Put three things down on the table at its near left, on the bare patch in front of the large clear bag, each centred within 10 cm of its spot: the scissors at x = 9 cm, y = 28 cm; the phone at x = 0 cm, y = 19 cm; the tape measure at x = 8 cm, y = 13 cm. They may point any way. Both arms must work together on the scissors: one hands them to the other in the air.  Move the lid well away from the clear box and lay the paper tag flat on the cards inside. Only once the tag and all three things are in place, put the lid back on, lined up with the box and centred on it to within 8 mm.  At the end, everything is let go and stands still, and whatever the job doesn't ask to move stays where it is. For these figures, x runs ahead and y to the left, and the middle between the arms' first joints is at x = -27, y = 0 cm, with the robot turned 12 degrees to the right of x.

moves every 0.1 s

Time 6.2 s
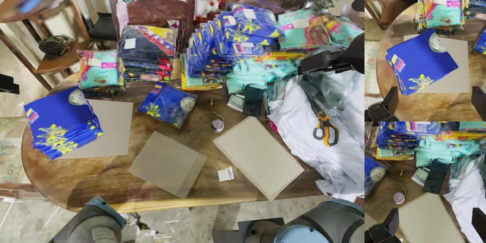C562 R579588333495587549599500511087 L399593316498589546600497508088

R506506501499499499468 L509505502499497499487
R513512503498498499468 L518510504499495499487
R527525506497495497470 L537522508497489497488
R537534508496493496487 L550529511497485496500
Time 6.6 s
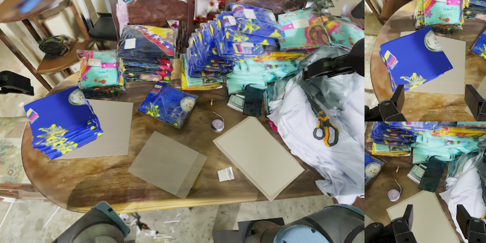C562 R586594334495588546599498515055 L407598318496590544598495517075

R546543509494492495500 L563537514495481495500
R549545510493492495500 L566538514495480495500
R550547511493491495500 L569540515495479495500
R550547511494491495500 L569540515495479495500
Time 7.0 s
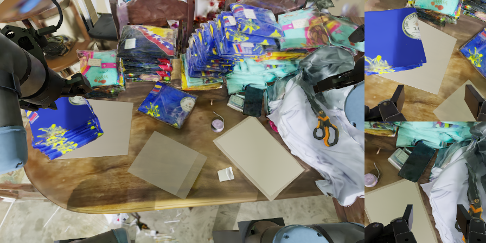C562 R603611338497592538596493526056 L432612323492593537590491543075

R550547510494491495500 L569541515495479495500
R551547510494491494500 L568540515495480495500
R551547510493491494500 L568539515496480495500
R550547511493491495500 L569539516495479495500
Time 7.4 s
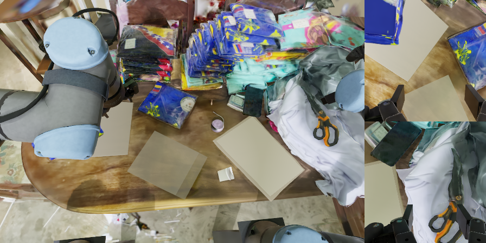C562 R622628341499595530592489538056 L457627328490595528575489565075

R547543510494492495500 L569539515495479495500
R544539510495492495500 L569538516495479495500
R532529507496494496500 L569539515496480495500
R523520505497496498500 L569539516496479495500
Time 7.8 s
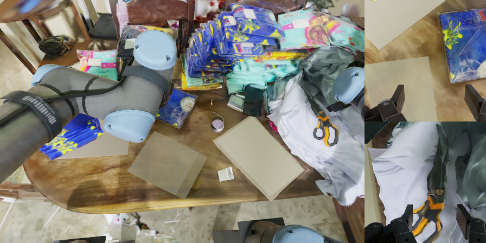C562 R636642344502597524587487547056 L483642334490598519554490583075

R510508502 L569540515495479495500
R505503501 L569539515495479495500
L570540515495479495500
L570540515495480495500
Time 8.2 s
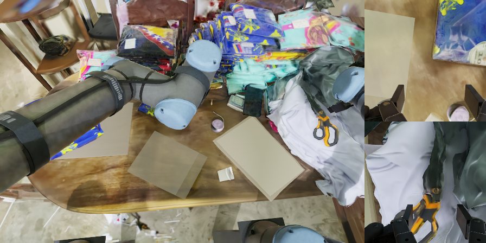C562 R638643345502597523587487548056 L508656339492599510529492595075

L570540515495480494500
L569540514495480494500
L565538514495480495500
L561536514496481496500
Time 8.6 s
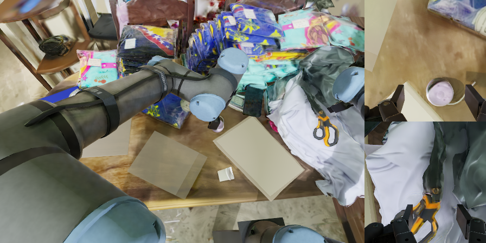C562 R638643345502597523587487548056 L533671345497600503503497600075

L545526510497486497500
L532518506498491498500
L514508503499496499500
L506504501
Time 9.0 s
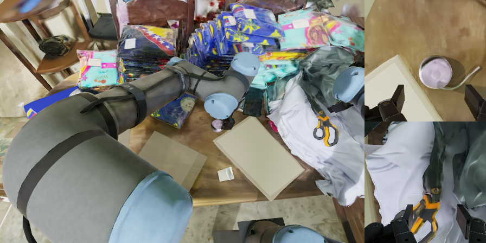C562 R638643345502597523587487547056 L544677347499600500492500600075

hold
hold
R500508503500500499500
R500516505499501498500
R500528508498502497500 L498507501500498500500
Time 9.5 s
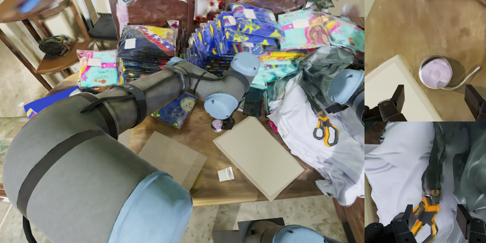C562 R638647346504597523587485547056 L544677347499600500492500600075

R499533509498502496500 L496514503500496500500
R500531508499501497500 L494523504500495500500
R500524506 L494526504500495500500
R501519505 L496526502500497500500
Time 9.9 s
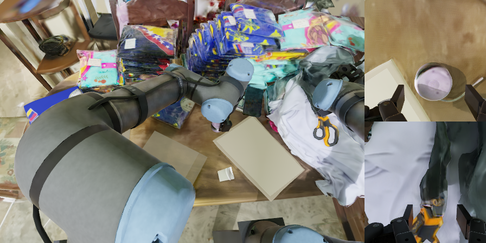C562 R638657349507597522587483546056 L542684348499600500486500599075

R501519504 L498524501
R501518504 L500521500
R501517503 L500519500
R500511502 L500511499
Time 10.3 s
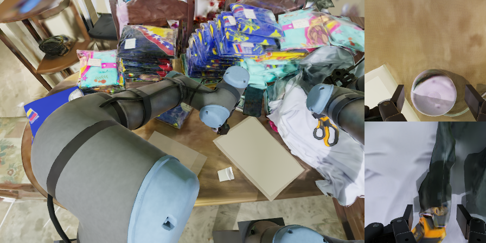C562 R639663350507597522587483546056 L542691349499600500486500599075

R500505500 L500505499
R500500500500500500464 L499501500500500500460
R500500500500500500464 L499500500500500500460
R500500500500500500466 L500500500500500500460
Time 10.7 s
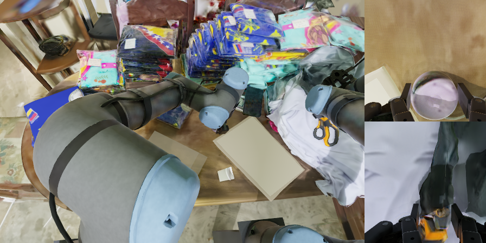C562 R639664350507597522587483546041 L541692348499600500486500599056

R500500500500500500479 L500500500500500500472
R500500500500500500479 L500499500500500500477
R500500500500500500479 L500499500500500500477
R499491498 L500490500500500500477
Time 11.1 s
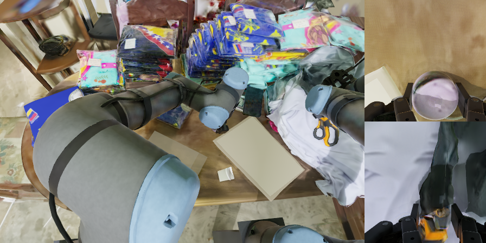C562 R639664350507597522587483546041 L541692348499600500486500599053

R498481496 L500480500
R496465493 L492463497
R495456491 L484453494500501500490
R479456490500496501490 L460462484500503500490
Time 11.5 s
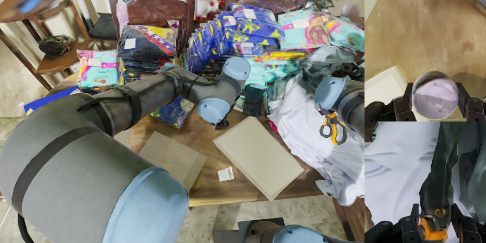C562 R637652347507597521587484546041 L537679347499600500487500599053

R465462491500492502490 L443477476500505500490
R442474493500487504490 L430491470500506500490
R431481494501484505490 L431493471500506499490
R422489493501482506490 L430496470500506500490
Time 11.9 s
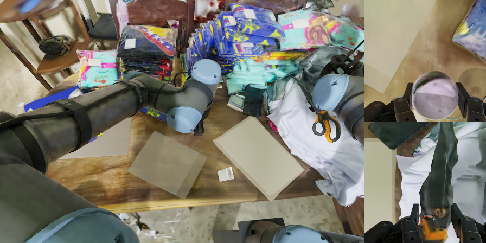C562 R616643344498597522579488560041 L513675336500600500494500600053

R423490492500482506490 L430496470500506500490
R423493491499482505490 L430498470500506500490
R423494491499482505490 L430500471500506500490
R423498490500482504490 L430502470501506500490
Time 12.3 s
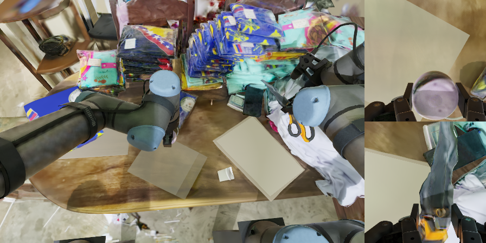C562 R588640341487597520564493577041 L487675325499600499502501600053

R424500490500482504490 L430503470501506500490
R423502489500482503490 L430504470500505500490
R423502490499482504490 L430504471500505500490
R423503489499482503490 L433505471500505500490
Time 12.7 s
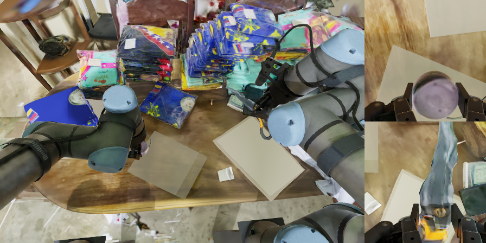C562 R560641337478596515545496589041 L461676313499600500508500600053

R424503489499481503490 L435506472501506500490
R423503489499481503490 L454518480500504500490
R423503489499481504490 L471529488
R423502490499482504490 L490533496
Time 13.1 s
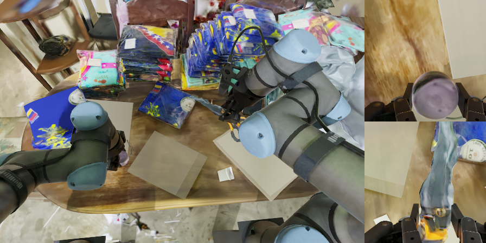C562 R532642333472596508522499598041 L446683307500600500513500599053

R423502489499482504490 L495528498
R429502491499483503490 L500520500
R434502491500484503490 L500516500
R453501494500488502490 L500508500
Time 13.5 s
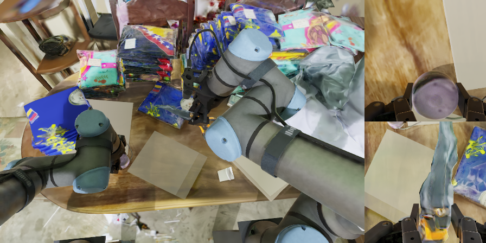C562 R507643330467594500501500600041 L445691307500600500513500599053

R466500495500492502490 L500504499
R485500498500496501490 L500500499500501500519
R493500499 L499500500500501500519
L499500500500500500519
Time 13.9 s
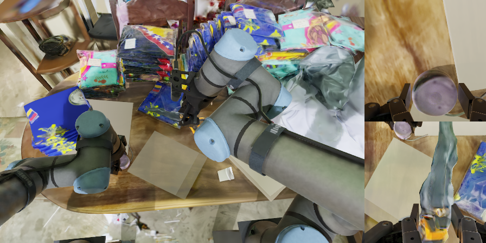C562 R501643329466594499496500600041 L445691306500600500514500599066

L500500500500500500512
hold
hold
hold
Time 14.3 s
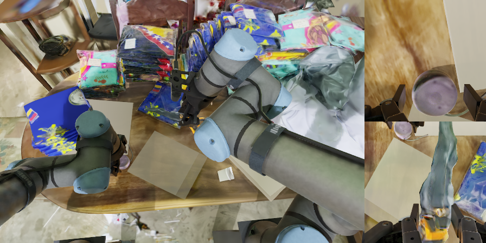C562 R501643329466594499496500600041 L445691306500600500514500599072

hold
L500491500
L500482500
L501460502500500499483
L503446503500500498483
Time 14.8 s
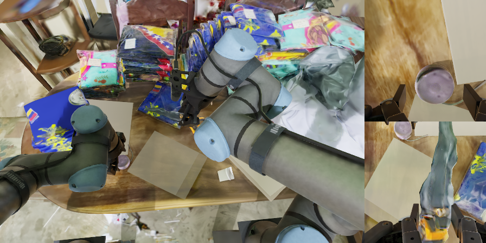C562 R501643329466594499496500600041 L445682306500600499514501599064

L509432507500501495484
L514429510499502492500
L517426513499502490500
L518426513498502489500
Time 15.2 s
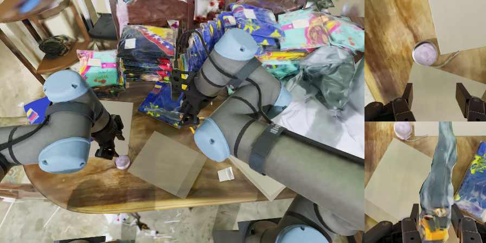C562 R501643329466594499496500600041 L450656310510599498516500599055

L518426513498502489500
L518426512498503489500
L525431516499502491500
L532436521499502491500
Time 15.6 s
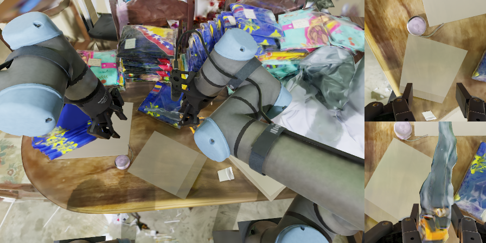C562 R501643329466594499496500600041 L458630315523597495519500598055

L545459529499501494500
L553478534499501496500
L557500534
L554508532
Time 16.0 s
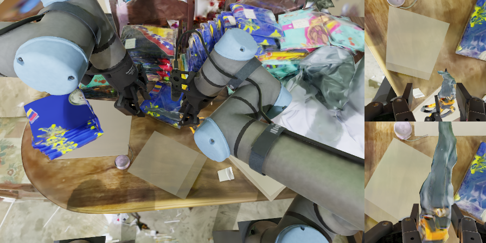C562 R501643329466594499496500600041 L477622327528596494520500598055

L539526519
L526536509
L513537500
L510529499
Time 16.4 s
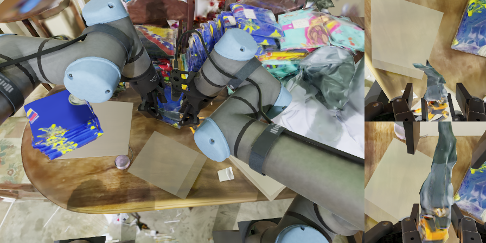C562 R501643329466594499496500600041 L486634330528596494520500598055

L507522498
L506520498
L504512499
L502505500
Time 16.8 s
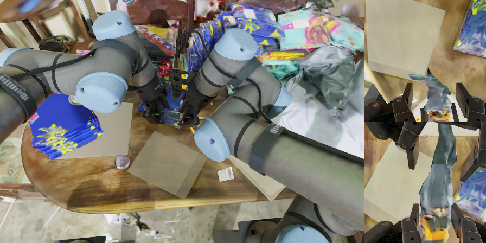C562 R501643329466594499496500600041 L488640330528596494520500598055

L500500500500500500460
L500500500500500500460
L500500500500500500460
L500500500500500500461
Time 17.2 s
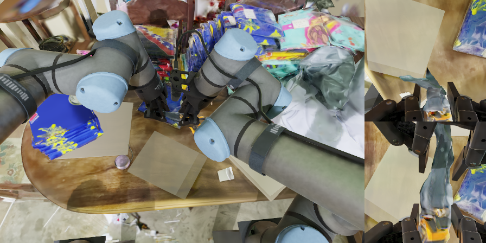C562 R500643329466594498496500600041 L488640330528596494520500598034

L500500500500500500466
L500500500500500500466
R500500501500501500521 L500500499500500500466
R499500501500501500521
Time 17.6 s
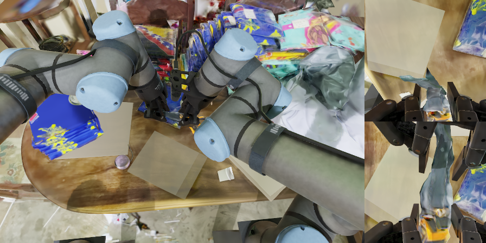C562 R500643329466594498496500600045 L488640330528596495520500598034

R499500500500500500521
R500500500500500500513 L500500500500500500467
R504491500 L500500500500500500470
R507482500 L500500500500500500470
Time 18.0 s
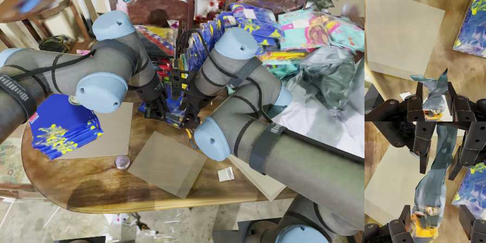C562 R501641329466594499496500600062 L488640330528596494520500598029

R515467501500502499500 L500500500500500500471
R521459501500504499500 L500500500500500500472
R537471507498518498525 L491501496500497499472
R548489512496531497525 L483502492500495498472
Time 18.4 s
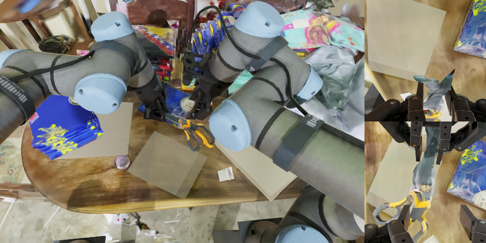C562 R511630331467595502510501600070 L486640329528596495518500598028

R556508516495541495524 L463503483500490496490
R556512516495542495511 L451504477500487494490
R557515516495543495500 L437505470501483492490
R557514516495544495500 L434505469501482491490
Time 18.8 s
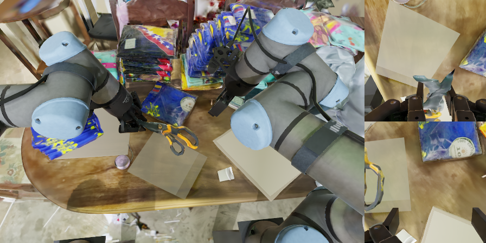C562 R531634337477597511560505580087 L468642320536593501501499600028

R557515516495544495500 L430505468501482492490
R557515515494543495500 L430506469500482492490
R557516516494543495500 L429508471500485493490
R557516516494543494500 L429510473501486493490
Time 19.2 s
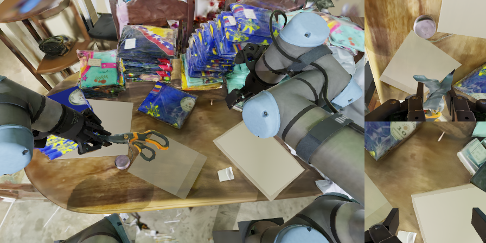C562 R552640343491599513593504535087 L442644309544589510479500598028

R556523522495541495500 L428512476501490495490
R556531526494539496500 L427513478501491496490
R548541532494531498500 L427514479501494497490
R542546534494525499500 L427515479501494496490
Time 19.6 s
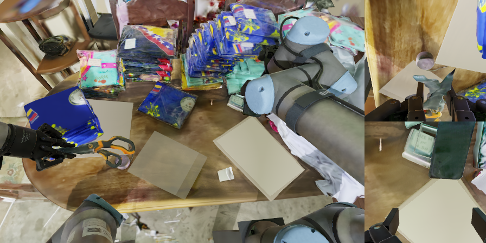C562 R572651353501600508599500490087 L415649300548586516469500595028

R531549532496517500500 L428521480501495496490
R525548526497514501500 L429525482501495497490
R515546516498508501500 L443538487501496498490
R509544510499505501500 L457548491501497499490
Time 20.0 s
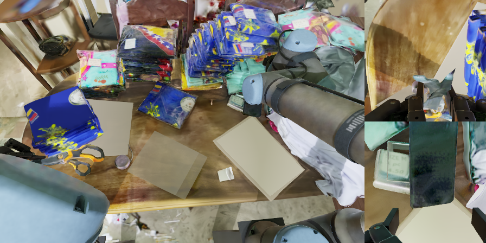C562 R580669362501600504597500474087 L392660294550584520463500593028

R503536503 L479557496
R501529501 L489558499
R500516499 L498546501
R500507499 L499533501
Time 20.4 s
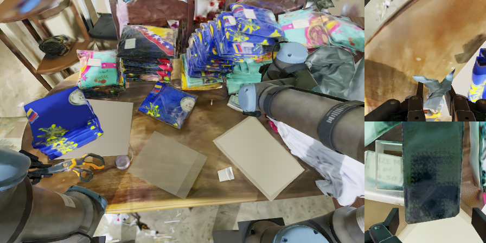C562 R581678363501600504596500473087 L387679294550584521462500593028

L500515501
L500506501
hold
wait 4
R499505500 L499509500
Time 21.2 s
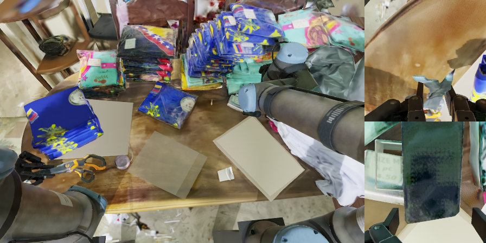C562 R581678362501600504596500473087 L387682294550584521462500593028

R497511501 L500517500
R497514502 L500522500
R498513501 L501519499
R499512501 L501516499
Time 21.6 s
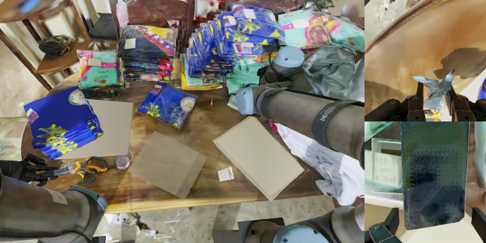C562 R580682363501600504596500473087 L387689294550584521462499593028

R499512500 L501514499
R499512500 L500508500
R499512500 L500504500
R499508501 L501501500500500499522
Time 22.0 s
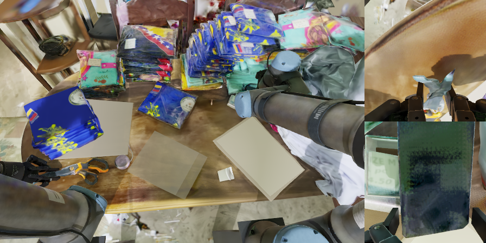C562 R580686363501600504596500473087 L387691294550584521462500593028

R499504500 L500501499500499499522
R500501500500500500472 L500500499500500500522
R500501501500500500473 L500500499500500500515
R499500502500500500474
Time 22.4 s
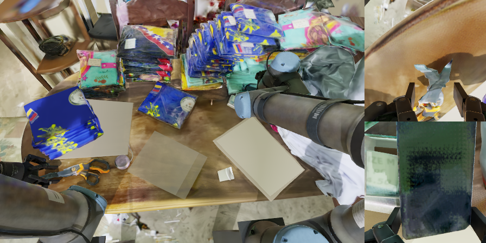C562 R580687363501600504596500473083 L387691294550584521462500593050

R499500501500500500477
R500500500500500500477
R500500500500500500477
hold
R500491500 L500491500
R500482500 L500481500
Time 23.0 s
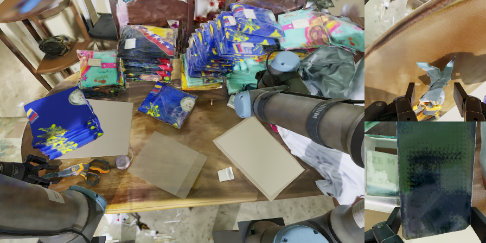C562 R580685363501600503596500473083 L388690294551584521462500593050

R490471493 L498461501500500501500
R479468486 L498448500499500502500
R463472471501490500490 L498435500496500511500
R456479460501482500490 L500432498493500519500
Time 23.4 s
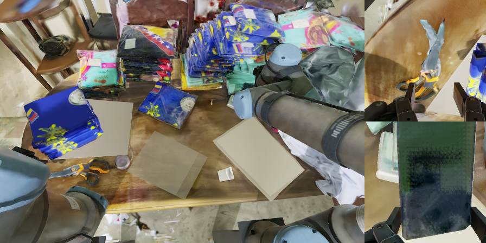C562 R571675356500600504598500479083 L387671294544588518462500593050

R449487450502472500490 L500429499491500524500
R448490448503469500490 L499429499490500524500
R446493448503467500490 L495433512491500522500
R445493449503467500490 L492437523492500521500
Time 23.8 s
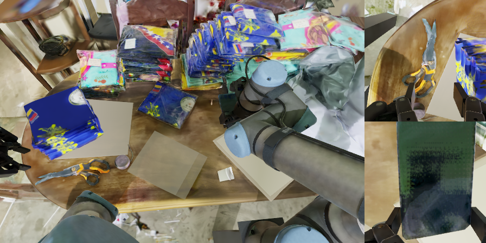C562 R552672337498600507598500518083 L387646296517598507462500593050

R442495450502467500490 L486451543494500515500
R441497452502466500490 L482463554496500511500
R438499456501466500490 L480476559497500507500
R437501458501466500490 L482480556498500506500
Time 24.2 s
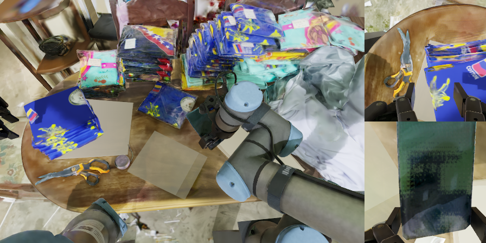C562 R529671319495600507581500558083 L380632314503600501462500593050

R435503460500467500490 L486487542498500504500
R434504462500467501490 L490490530
R432504463500467500490 L495495513
R432504464500466500490 L498497506
